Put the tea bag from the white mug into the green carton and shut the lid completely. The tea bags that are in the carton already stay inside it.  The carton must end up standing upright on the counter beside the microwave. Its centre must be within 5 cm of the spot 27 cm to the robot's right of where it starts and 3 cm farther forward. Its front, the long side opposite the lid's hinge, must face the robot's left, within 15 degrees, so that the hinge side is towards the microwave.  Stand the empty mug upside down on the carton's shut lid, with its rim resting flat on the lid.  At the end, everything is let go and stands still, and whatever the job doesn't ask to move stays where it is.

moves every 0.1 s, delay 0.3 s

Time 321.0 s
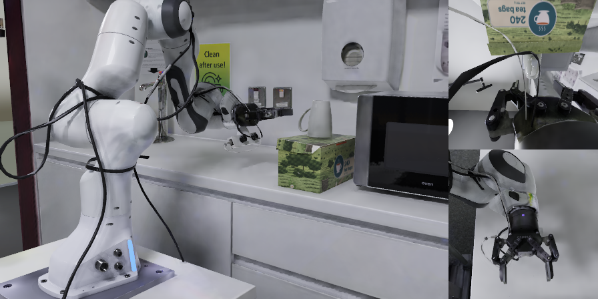C510 R548533585577489437563500578088e452470542

hold
hold
hold
hold
hold
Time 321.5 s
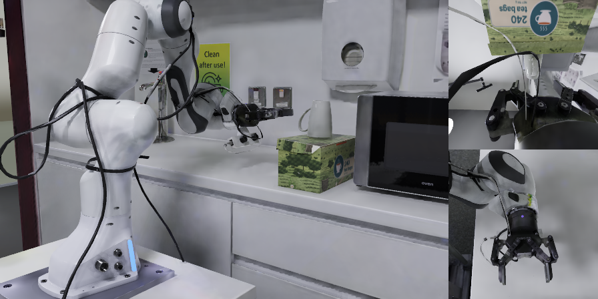C510 R548533584577488437563500578088e452470542

hold
hold
hold
hold
hold
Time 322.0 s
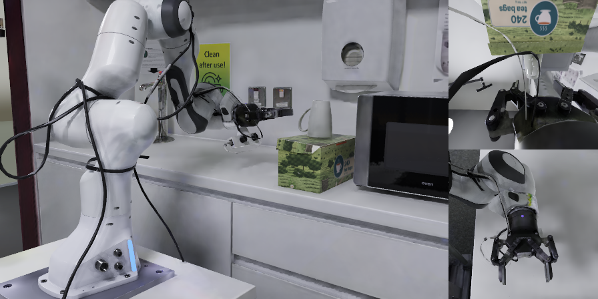C510 R548533584577488437563500578088e452470542

hold
hold
hold
hold
hold
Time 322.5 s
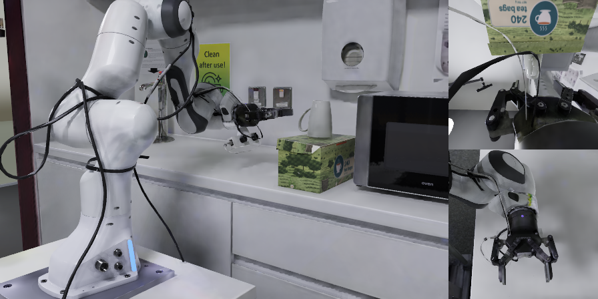C510 R548533584577488437563500578088e452470542

done
